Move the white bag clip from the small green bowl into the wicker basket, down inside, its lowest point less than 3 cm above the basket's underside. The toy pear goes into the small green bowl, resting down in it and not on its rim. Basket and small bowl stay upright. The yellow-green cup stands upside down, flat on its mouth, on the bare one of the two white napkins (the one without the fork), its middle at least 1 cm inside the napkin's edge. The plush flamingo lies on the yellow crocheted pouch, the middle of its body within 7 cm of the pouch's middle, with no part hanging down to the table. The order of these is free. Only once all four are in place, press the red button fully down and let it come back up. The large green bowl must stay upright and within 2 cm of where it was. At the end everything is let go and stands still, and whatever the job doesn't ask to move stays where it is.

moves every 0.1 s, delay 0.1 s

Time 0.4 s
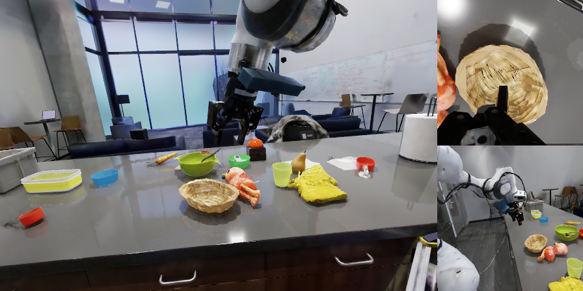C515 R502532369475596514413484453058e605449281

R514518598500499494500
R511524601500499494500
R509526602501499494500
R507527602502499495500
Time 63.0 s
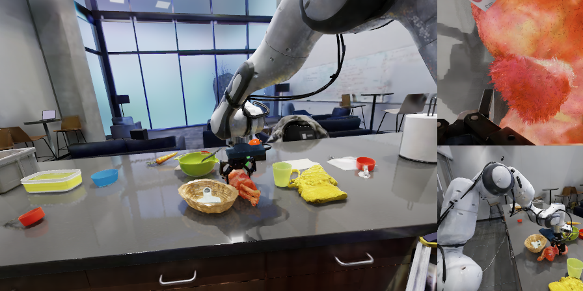C515 R512593429500600500401500485082e556465337

R501501500500501499460
R501501500500501499460
R501501500500501499460
R501501501500501499460
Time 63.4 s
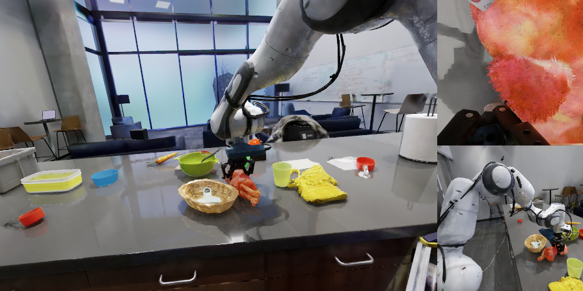C515 R512593429500600500401500485050e556465337

R501501500500501499460
R501502500500501499460
R501501500500500499460
R501501501
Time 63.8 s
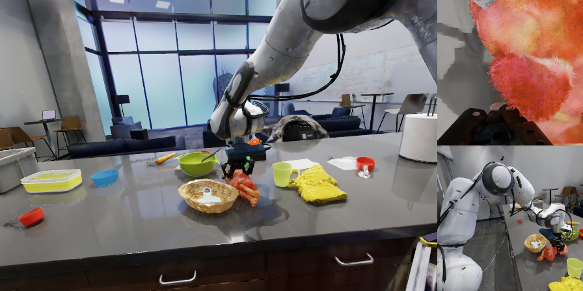C515 R512593429500600500401500485047e557465337

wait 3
R504485500
R507468500500500500490
R514441500
R519417499500502501490
R536409496500507501490
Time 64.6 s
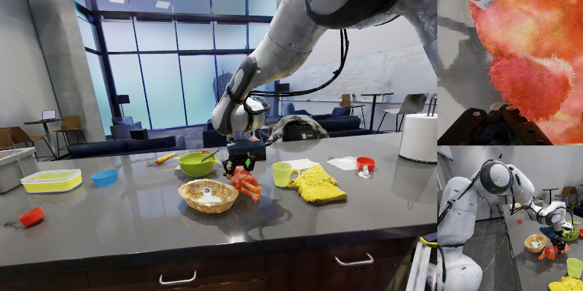C515 R514587430501600500401501485046e559463335

R551411492499512502490
R570432488499519502490
R582452486499523502490
R590473484499526501490
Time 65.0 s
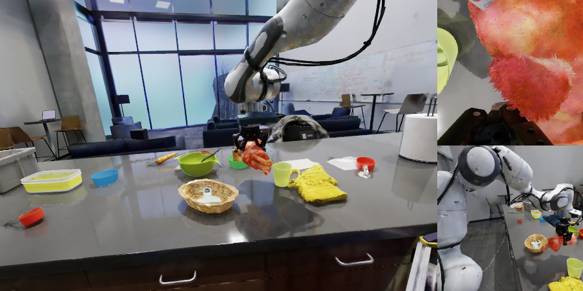C515 R533562431501600500400501502046e573454327

R592485483499528501490
R592491483500529502490
R590493484500530502490
R588495486501530503490
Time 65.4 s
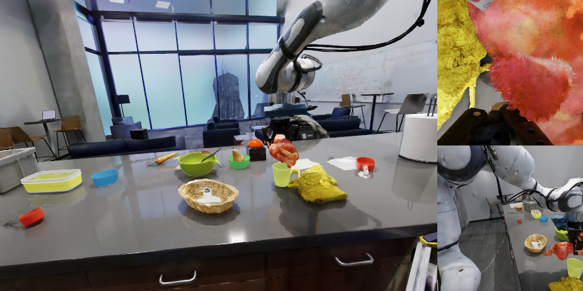C515 R563560429502600498405503532046e585449321

R587498489502530503490
R570517491503524503490
R554535494503519502490
R528545496503512502490
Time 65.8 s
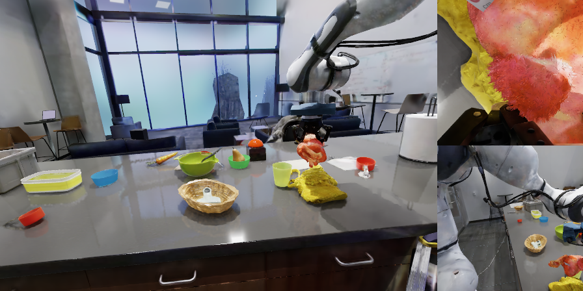C515 R586562426501600498416502555046e592448318

R509548500503506501490
R498541504502503502490
R495533506502501502490
R495525508502500502490
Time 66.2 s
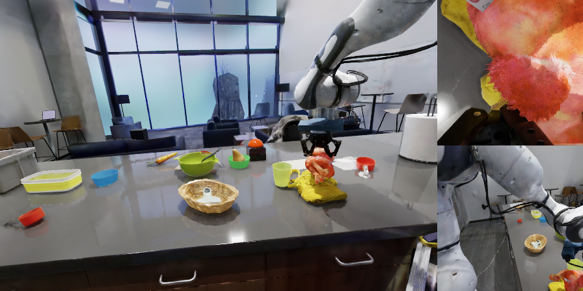C515 R592576424502600498421503561046e590449322

R495520508503499502490
R495512507503499502490
R496506507503499503490
R496501506503499503490
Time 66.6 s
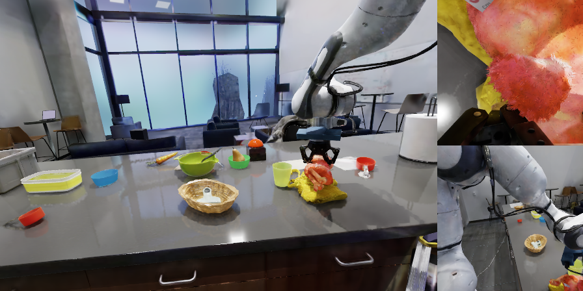C515 R592582424503600498421504562045e587451326

R495498506503499503490
R496497506503498503490
R496497506503498503490
R496498505502499503490
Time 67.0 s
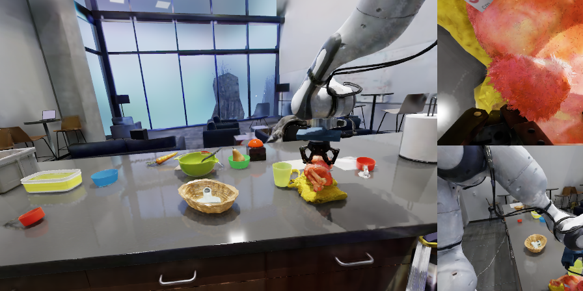C515 R592582425502600498421503562045e586451327

R497498503
R499499501
hold
hold
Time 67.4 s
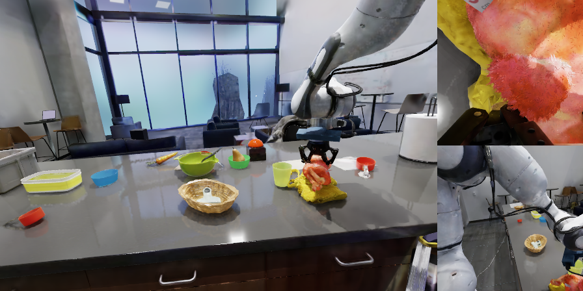C515 R591582426500600500421500561045e586451327

hold
hold
R500499499500500500533
R500499499500500500533
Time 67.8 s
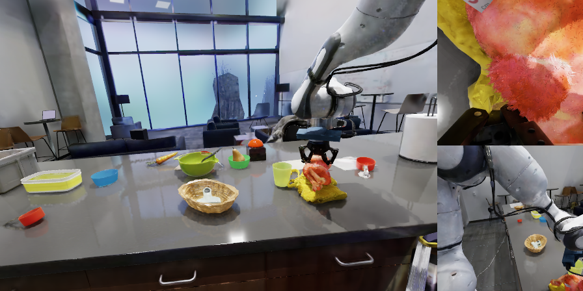C515 R591582426500600500421500561045e587451327

R500498499500500500533
R500498499500500500525
R500498499500500500517
R500499499500500500509
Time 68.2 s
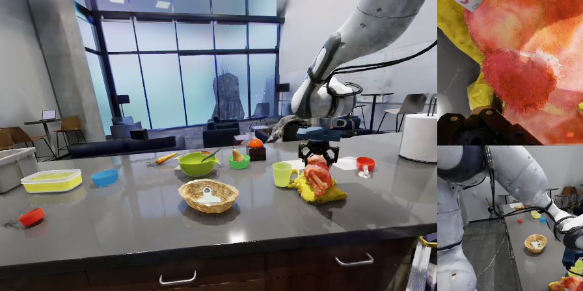C515 R591582426500600500421499561077e587451326

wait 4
R499485499
R497469500
R493443501499498499500
R488423501498497498500
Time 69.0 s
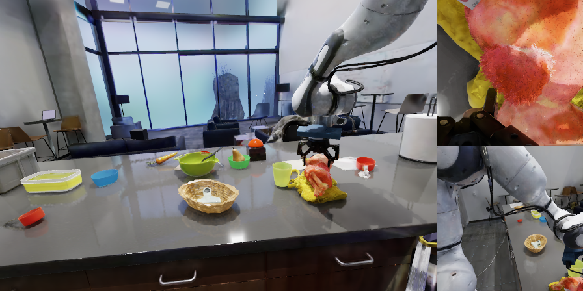C515 R590578426500600501420499560078e588450324

R475429504493482492500
R464443506488468485500
R457470509482458481500
R454491514478452478500
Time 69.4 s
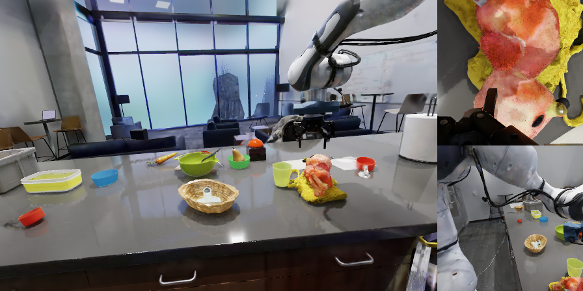C515 R582556426507600494408509537078e590449319

R457507519474450478500
R460515523471450478500
R462519525467451480500
R463519526465452481500
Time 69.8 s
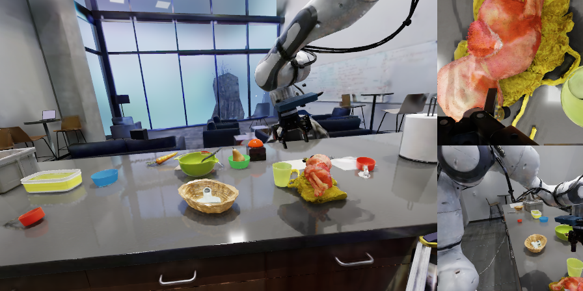C515 R568557427531593479405527483078e576455330

R464520526462454484500
R464521526460456486500
R469523524460461488500
R474526523462466490500
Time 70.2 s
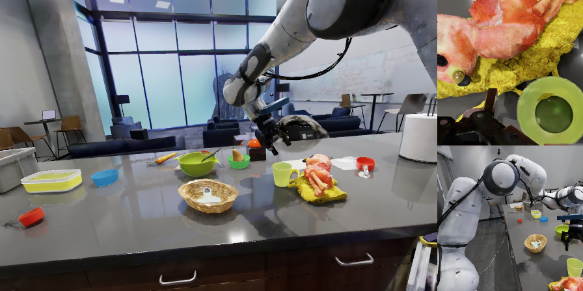C515 R559561429551579467425523438078e562468344

R482526520469475492500
R487523518475482494500
R492515515485489496500
R494508512492494497500
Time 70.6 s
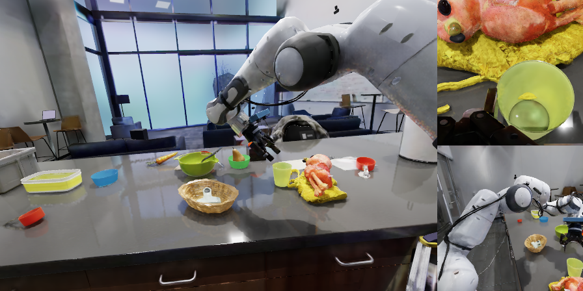C515 R554567432565565460445504416078e552485356

R495502509496497498500
R495499506498498498500
R495500504
R496502503
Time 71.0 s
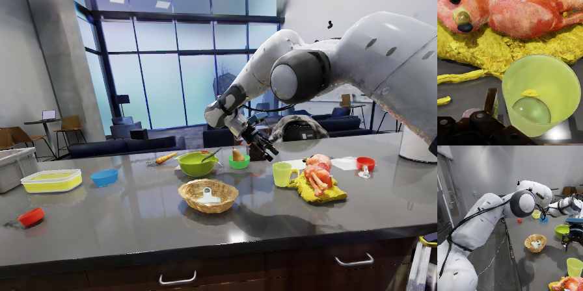C515 R554568434566563459448500415078e551491359

R496504502
R498504502
R499503502
hold
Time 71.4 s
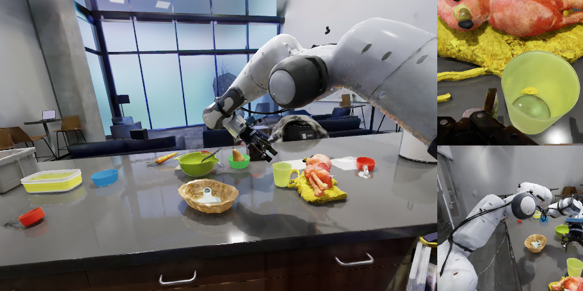C515 R553569435568561459449500414078e551493360

hold
R501497500
R501498499
R501498499
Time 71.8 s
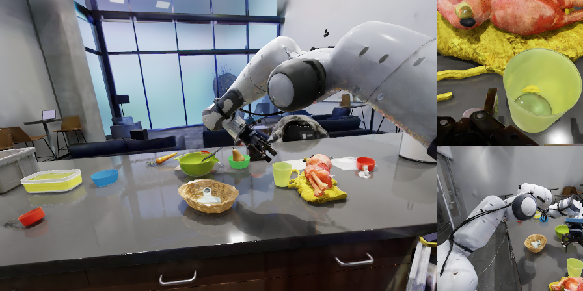C515 R553569435568561460449500414078e550495360

R501499498
R501499498
R501499498
R503511496500500500506
R505523494500500500506
R508531492
R510536492
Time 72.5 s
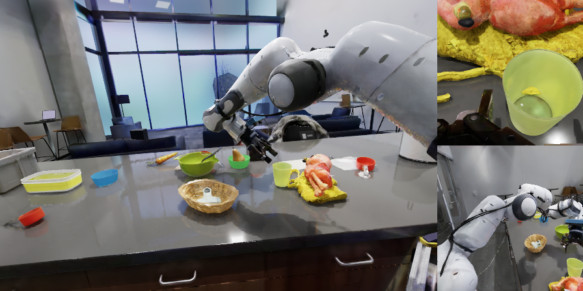C515 R554571434568560459449499414084e550495360

R510532492
R510527491503501501500
R511521491503501502500
R512517490504502502500
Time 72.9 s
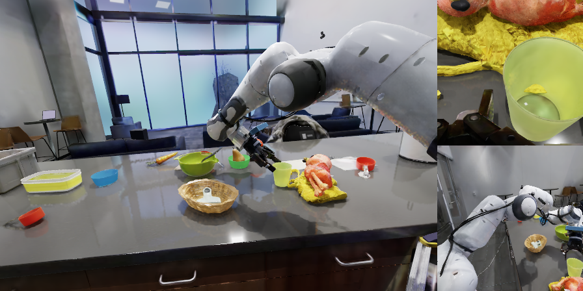C515 R557580432569559458450498414084e550494360

R513514490504502502500
R513513489504502501500
R509510492504501501500
R505507494503501501500
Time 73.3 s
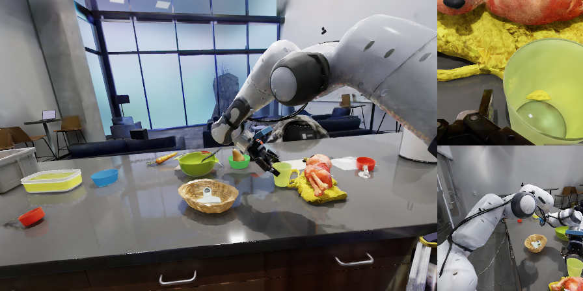C515 R561584430568559458449498414084e551492359

R502504497504500501500
R500503498504500501500
R499503499504500501500
R499503499504501501500
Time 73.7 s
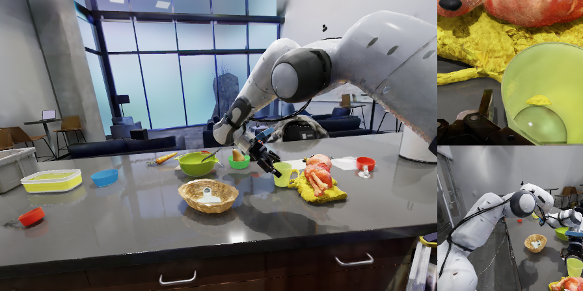C515 R562584429568560458449498414084e552490359

R499502498
R499501498
hold
hold
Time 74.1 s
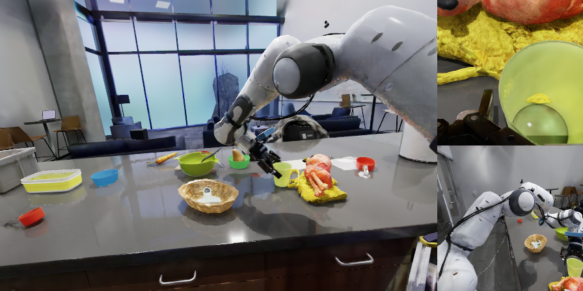C515 R562585429567562459448500415084e553488358

hold
hold
hold
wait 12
R500501501500500499460
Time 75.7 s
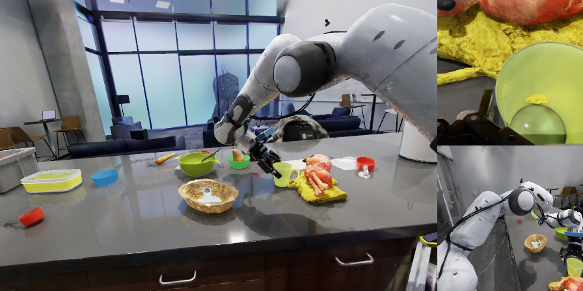C515 R562585429567562459448500415084e553488358

R500501501500500499460
R500501501500500500460
R499501501500500500460
R499501501499500500460
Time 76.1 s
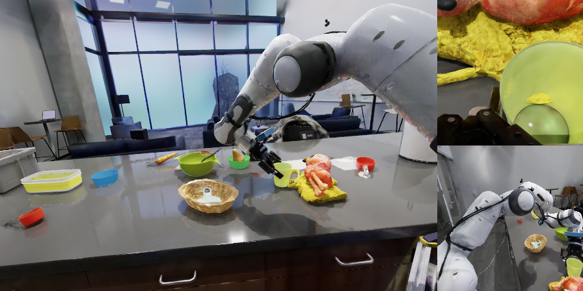C515 R562585429567562460448501414071e553488358

R499501501499500500460
hold
hold
hold
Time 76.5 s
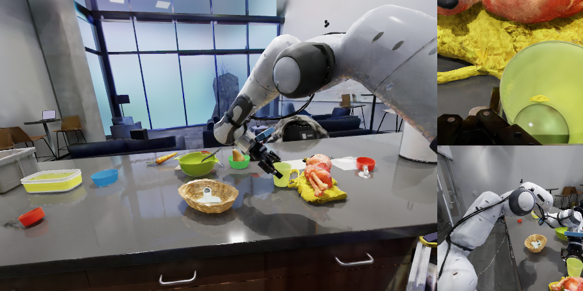C515 R561585429568562460448501414071e552488358

hold
R501485501
R501469503
R501462515499497515490
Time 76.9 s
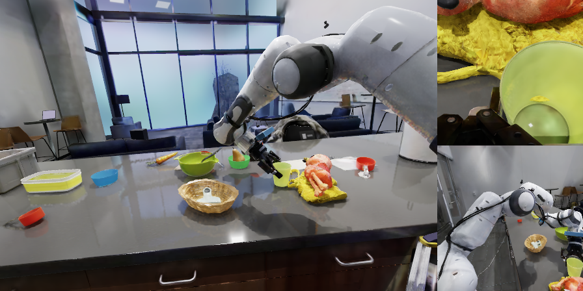C515 R561584429568561459448501414071e553488358

R501459527499493530490
R502467534500490543490
R502477535502489551490
R501486533504488554490
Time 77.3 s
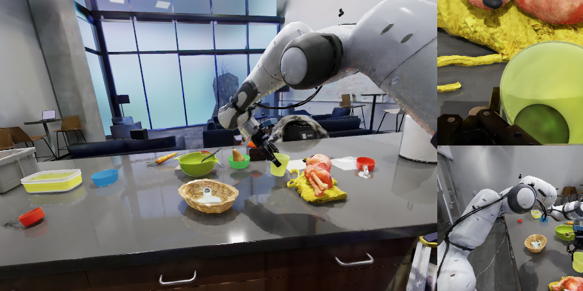C515 R562576439554576463457488411071e559483358

R498493528506486554490
R495498526508484553490
R492499525511483551490
R491501526514482550490
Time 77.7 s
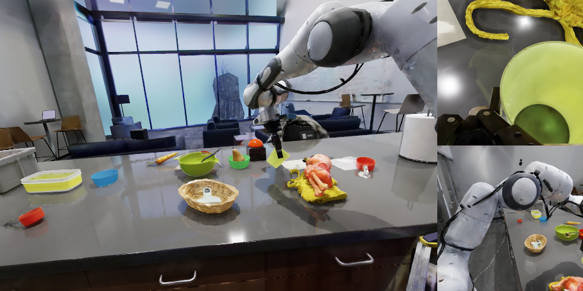C515 R563576452512595472481475405071e575475358

R491501528516482549490
R492506530518484547490
R493511533520485544490
R494522528516490530490
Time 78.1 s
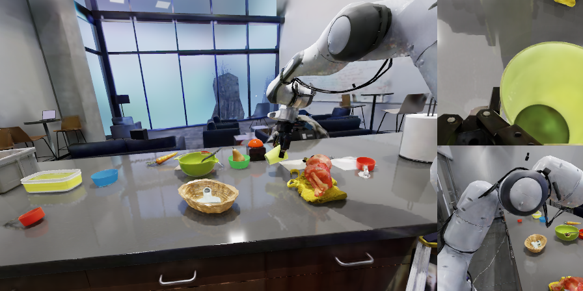C515 R563578462468593484509486401071e587475360

R493531522511495518490
R490529514506498508490
R486523511504499505490
R487515509503500503490
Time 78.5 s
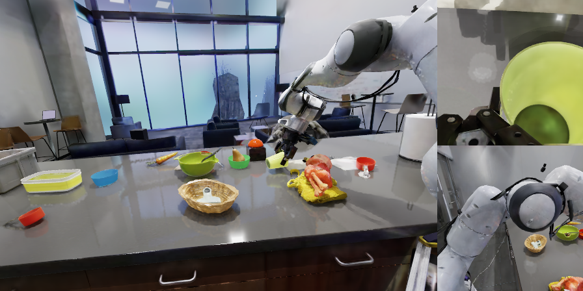C515 R564589467452587489517496401071e594481365

R491511508503501503490
R494504507503501502490
R495501505503501502490
R496501504503501502490
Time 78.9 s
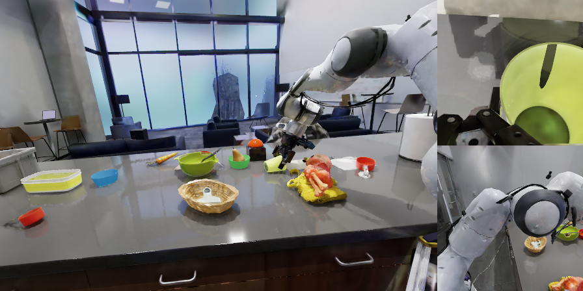C515 R562593468451587489517497402072e594484367

R496501504503501502490
R496501504503501502490
R496501504503501502490
R496501502502501502490
R498501500
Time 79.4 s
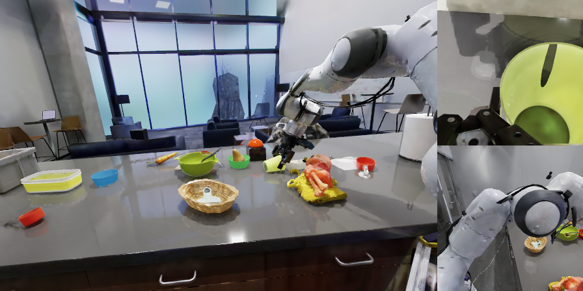C515 R561593469450586490517499401071e594484367

R499502498
R500502497
R500502497
R500502497
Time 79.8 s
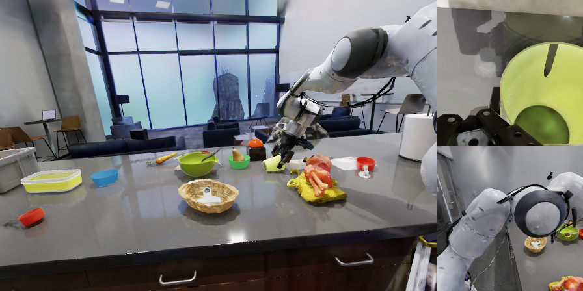C515 R561592469449586491517500401071e594484367

R500502497
R500501497500500500514
R501501497500500500512
R501500497500500500512
R500498497500500500507
